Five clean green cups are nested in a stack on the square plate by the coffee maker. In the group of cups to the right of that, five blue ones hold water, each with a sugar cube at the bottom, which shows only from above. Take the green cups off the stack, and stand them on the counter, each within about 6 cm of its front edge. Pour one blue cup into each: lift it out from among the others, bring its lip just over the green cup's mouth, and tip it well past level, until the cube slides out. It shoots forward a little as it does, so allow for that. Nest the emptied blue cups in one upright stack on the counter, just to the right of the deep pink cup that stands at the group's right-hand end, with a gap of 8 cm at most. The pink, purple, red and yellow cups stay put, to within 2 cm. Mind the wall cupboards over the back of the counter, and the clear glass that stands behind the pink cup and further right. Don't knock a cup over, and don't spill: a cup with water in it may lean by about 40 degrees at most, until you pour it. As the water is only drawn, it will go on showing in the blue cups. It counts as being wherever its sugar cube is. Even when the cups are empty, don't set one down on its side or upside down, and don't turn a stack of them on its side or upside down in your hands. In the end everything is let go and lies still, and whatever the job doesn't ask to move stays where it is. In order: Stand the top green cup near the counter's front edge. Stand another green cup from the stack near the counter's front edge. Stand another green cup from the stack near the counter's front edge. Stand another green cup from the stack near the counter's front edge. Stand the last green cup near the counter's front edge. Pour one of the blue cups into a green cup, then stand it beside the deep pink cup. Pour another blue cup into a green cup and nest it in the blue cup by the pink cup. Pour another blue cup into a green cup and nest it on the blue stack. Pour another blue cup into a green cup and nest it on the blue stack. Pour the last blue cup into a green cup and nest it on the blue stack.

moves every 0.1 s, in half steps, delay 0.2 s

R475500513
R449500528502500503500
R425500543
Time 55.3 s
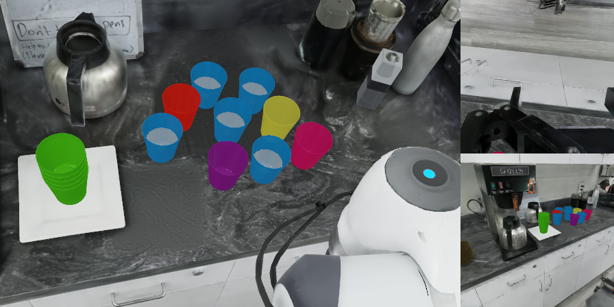C555 R564666303511599502406511468088e558572185

R412498552504500505500
R411496558
R411496561502502506500
R411496561502502506500
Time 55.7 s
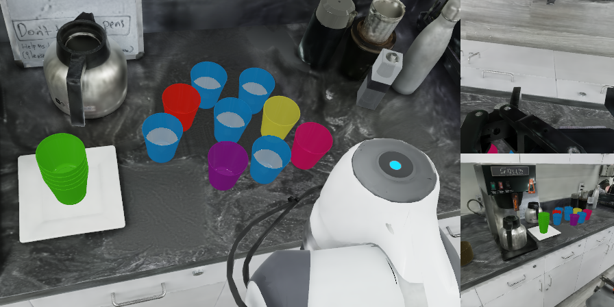C555 R555667307510599504406511467088e558571189

R411496561502502506500
R411496561502502506500
R409496562502502506500
R409496562502502506500
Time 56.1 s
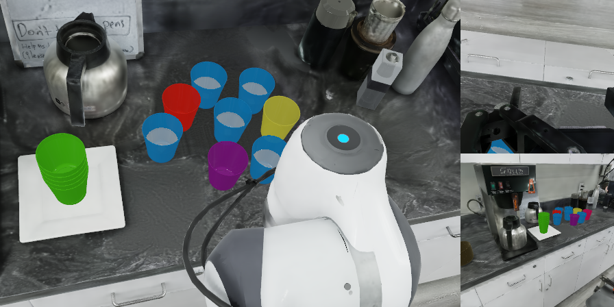C555 R542667314507600506407509466088e557568197

R409498562502502506500
R408498560502502506500
R408498560502504506500
R406498562502504506500
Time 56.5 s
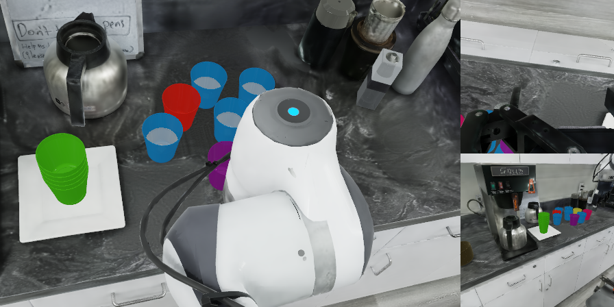C555 R530667321505600508407507465088e555566205

R406498562502502506500
R406498562
R406498562502502506500
R405498563502502506500
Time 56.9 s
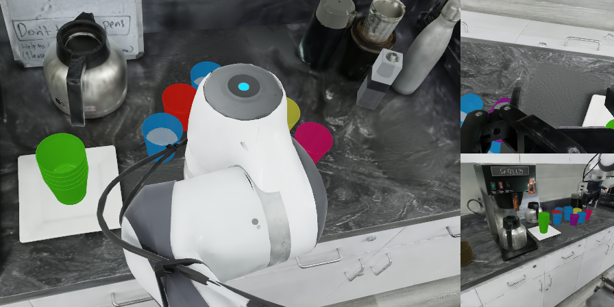C555 R517667328503600509407506464088e552565214

R405498563502502506500
R403498561502502506500
R403498561502502506500
R403498561502502506500
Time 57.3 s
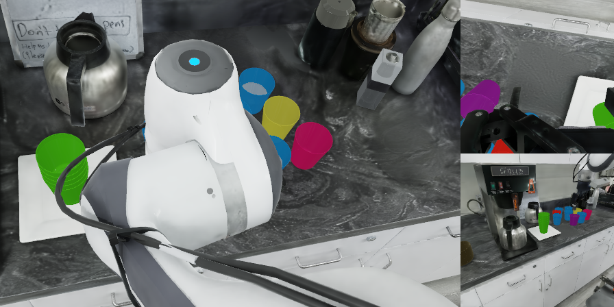C555 R505667336501599511407505463088e548565223

R403498561500502507500
R403498561500502507500
R403498561500502507500
R403500561502504506500
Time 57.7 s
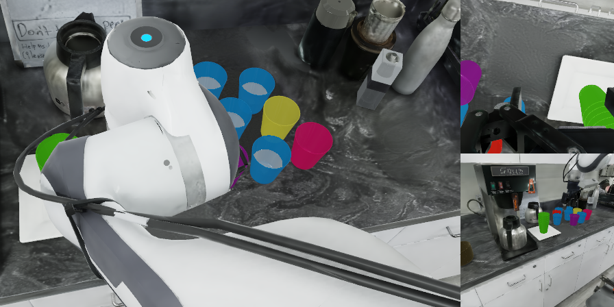C555 R492667343499599512407503463088e544566232

R402500562502504506500
R403500564504502505500
R406498564
R431498551
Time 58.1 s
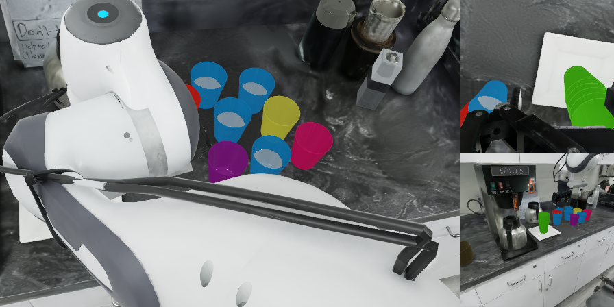C555 R479667349496599513407501462088e540568241

R438500548503502500500
R448502544
R451500541503502498500
R462500533
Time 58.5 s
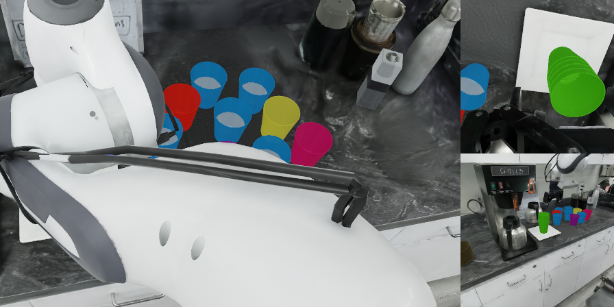C555 R469667355493599514408499462088e535571248

R466504528
R472506523
R477506522
R480506520
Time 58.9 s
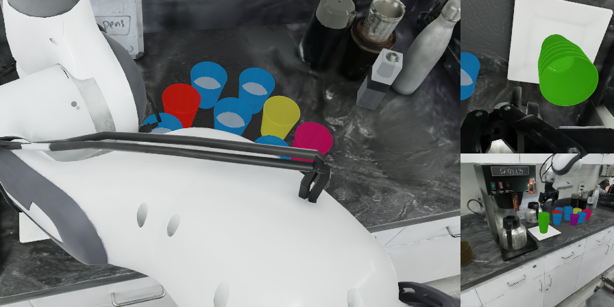C555 R463668359493599515408499461088e532574253

R481506519500504497500
R482504516
R482504516
R483502515
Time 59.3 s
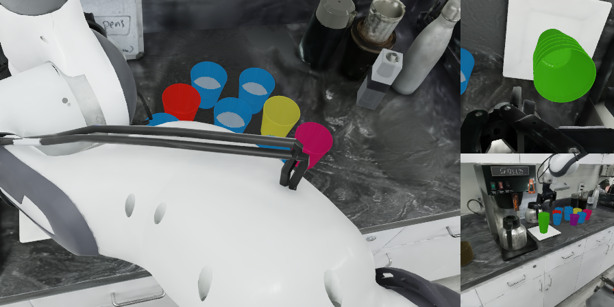C555 R460670361492599515408499462088e531576255

R488500514
R493498510
R496496508
R498496507
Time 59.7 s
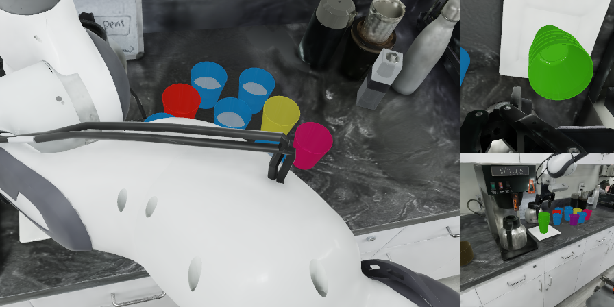C555 R458671362492599515408499462088e530577257

R499496506
R499496506
R500496503
hold
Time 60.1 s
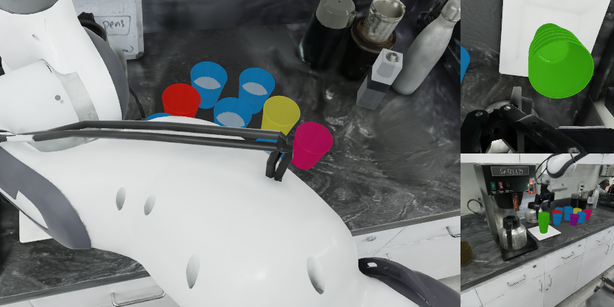C555 R458671363493598516407499462088e529577257

hold
hold
hold
hold
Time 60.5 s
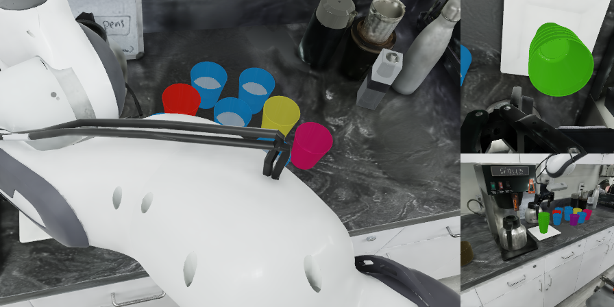C555 R458670363494599516407500463088e529577258

hold
R503510490
R507518480
R507530480
R506538481
R505538486
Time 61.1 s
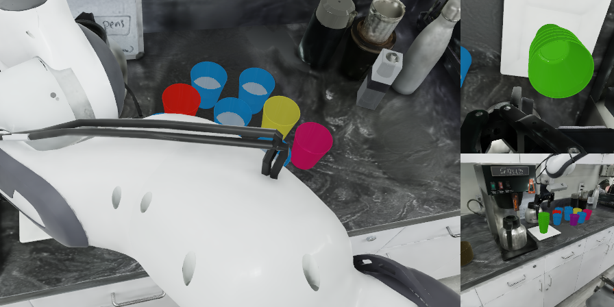C555 R458671362494599515407500463088e529578258

R502528493505498504500
R502524496505498504500
R502522496505500504500
R503522498
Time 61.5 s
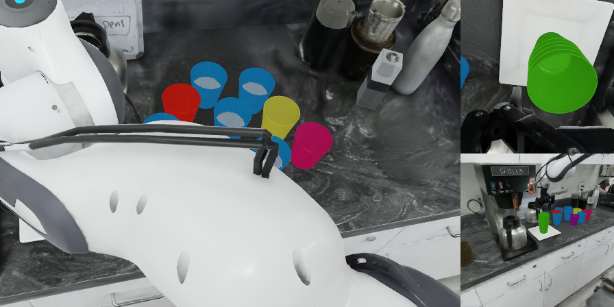C555 R458676361495599514407501463088e529578258

R503524498
R502524499
R502520499
R502514499
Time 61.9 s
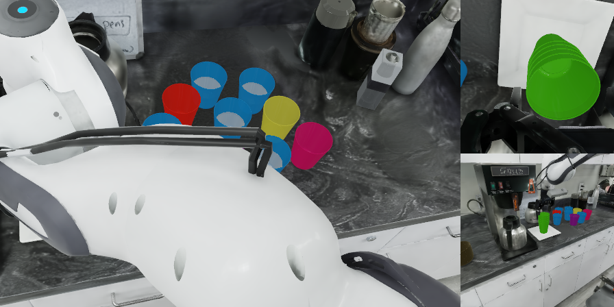C555 R458679361495599514407500463088e528578259

R502508499
R503504498
R503504498
R505504496
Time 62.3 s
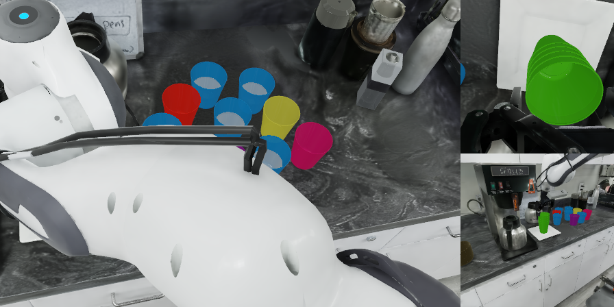C555 R458680361495599514407500463088e528578259

R506500495
R508496497
R508492497
R506492498
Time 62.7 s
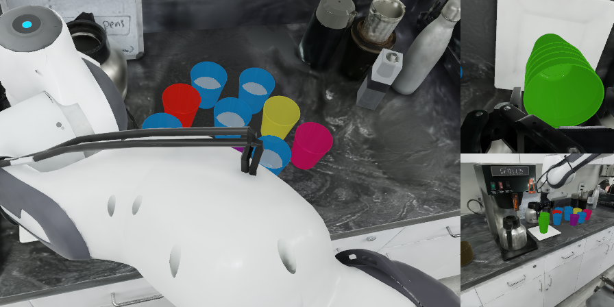C555 R458682361493599516407500463088e528578259

R504494499
hold
hold
hold
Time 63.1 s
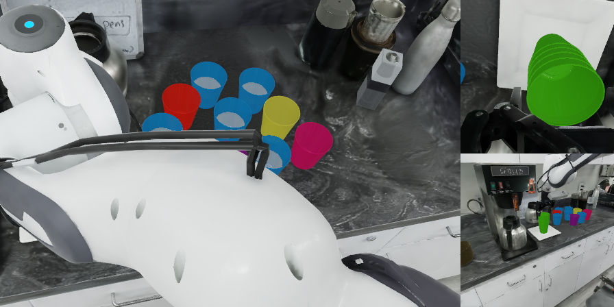C555 R458680361493598516407500463088e529578258

hold
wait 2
R498502501500498500460
R498502501500498500460
R498502501500498500460
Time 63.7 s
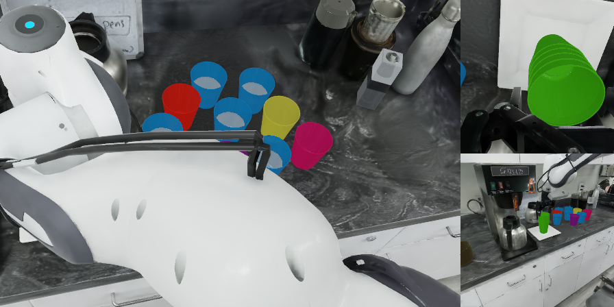C555 R459680360494598516407500463087e529577258

R498504501500498500460
R497506500499498498460
R497506500499498498460
R497506500499498498460
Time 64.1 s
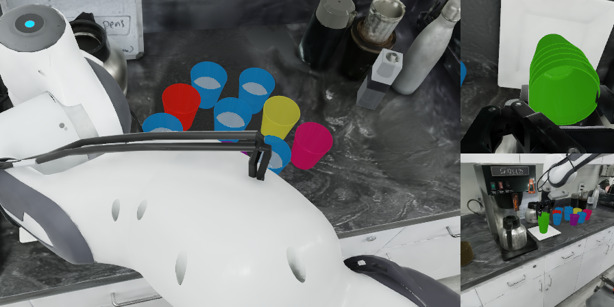C555 R459680361493598517407500463073e529577258

R497506500
R497506500
R497506500
R498506501
R498506501
R500506500
R500506500
R500506500
R496488505
R493470508
R493440508
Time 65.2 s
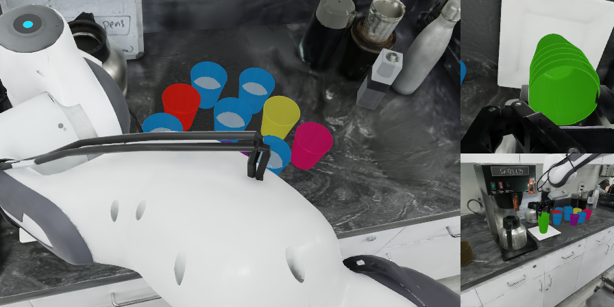C555 R459680361494598517407501462073e529577258

R493412508
R496388508
R498376504
R502370499
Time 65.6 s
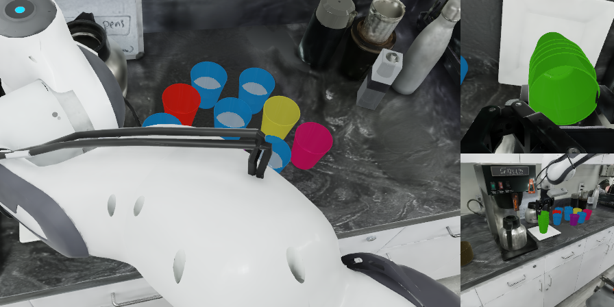C555 R458676361495599515408502462073e529578258

R505370494
R524380489
R542392486500502507490
R568420487499502506490
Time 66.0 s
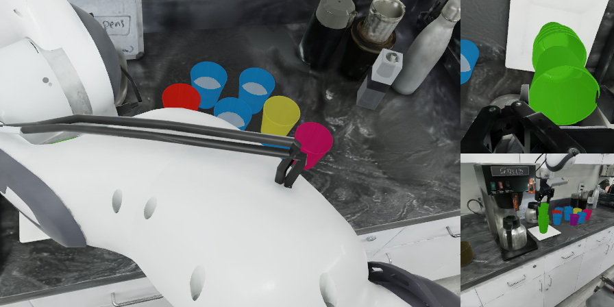C555 R458662363496599516408503462073e530576256

R589442489499502506490
R601466488
R607484483
R605492480502500506490
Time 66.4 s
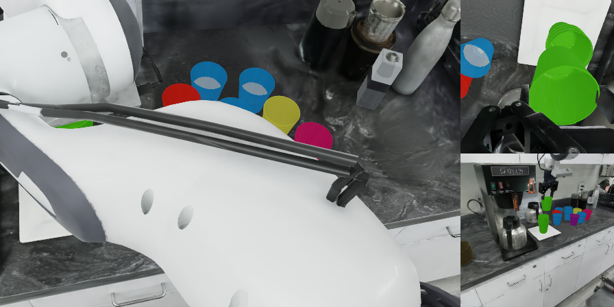C555 R466653363496599516407502462073e533574252

R602494480503500508490
R599496479506500508490
R597496480506502508490
R599496482506502508490
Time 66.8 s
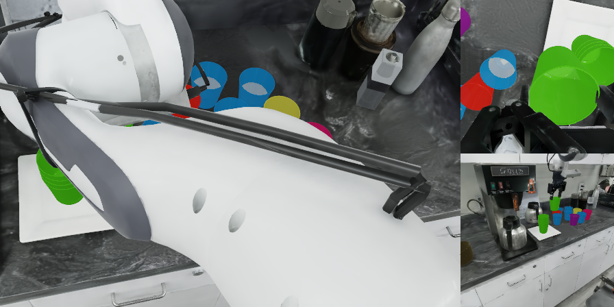C555 R481655364497599514408503462073e537571249

R597494483506502508490
R597494483506502508490
R595494484506502508490
R595496484506500508490
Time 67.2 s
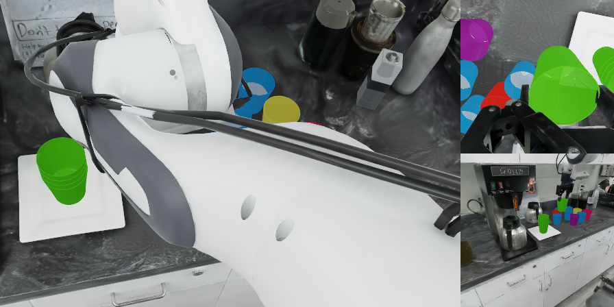C555 R495658363497599513407502462073e541569245

R594496486509500508490
R594496486509502508490
R594496486509502508490
R592494487508502507490
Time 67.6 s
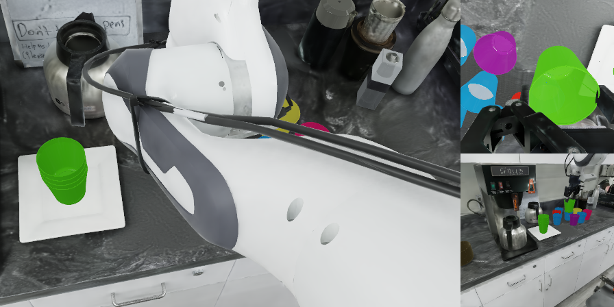C555 R509662363497599513408502462073e544568243

R593494488508502507490
R592494490508502507490
R592496490509502508490
R590496491509502508490
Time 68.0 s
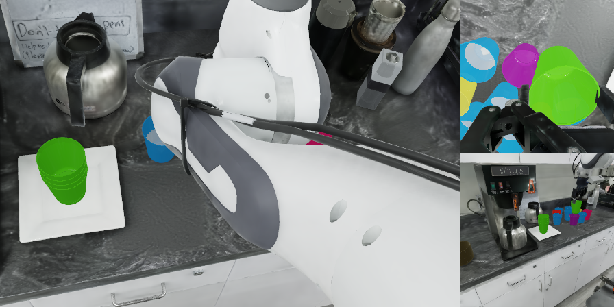C555 R524665363497599513407502462073e547567241

R590496491510502507490
R590496491509502506490
R590494491509502506490
R588494492509502506490
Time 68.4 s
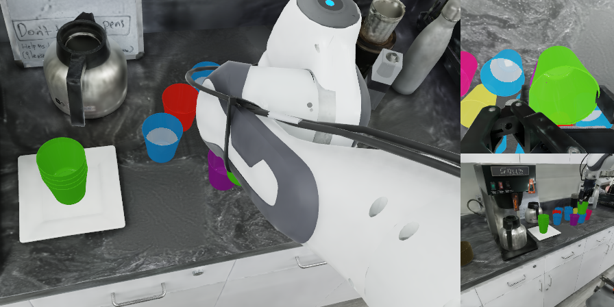C555 R538668363496599512407501462073e549567241

R590494494510502507490
R590496494510502507490
R589498496509502506490
R590500498509502506490
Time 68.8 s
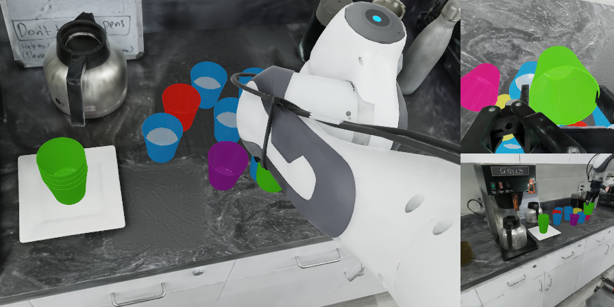C555 R552670362496599512407501462073e551567241

R590502501509502506490
R590504504509502506490
R591506505509502506490
R590506508508502504490
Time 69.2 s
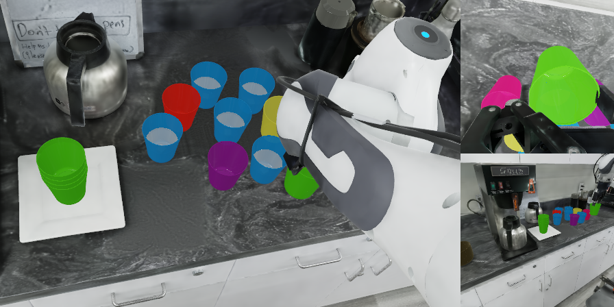C555 R566673361495599512408500462073e554567241

R593504511510502503490
R592504514510502503490
R595504517510502503490
R593510518510502503490
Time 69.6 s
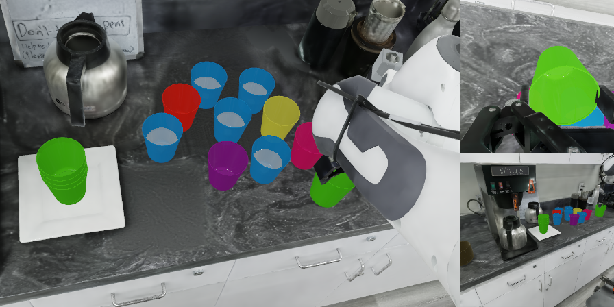C555 R579677359495599512408500462073e556568244

R591518520510504503490
R581532520510504503490
R570540521510504503490
R550530520508502501490
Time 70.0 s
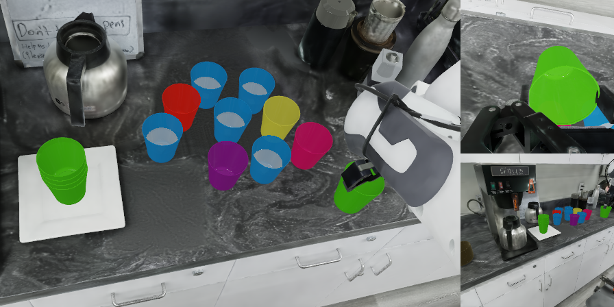C555 R592681359494599512408500461073e558570248

R535528521508502501490
R524522522508502501490
R520520520511504502490
R519516519511504502490
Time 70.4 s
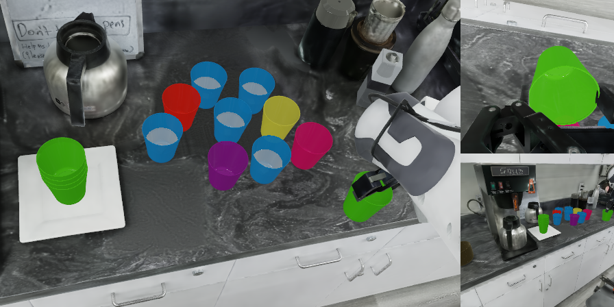C555 R599689359494599512408499461073e559572254

R517508517510504500490
R515502514508504501490
R512498513510504503490
R511498514511504502490
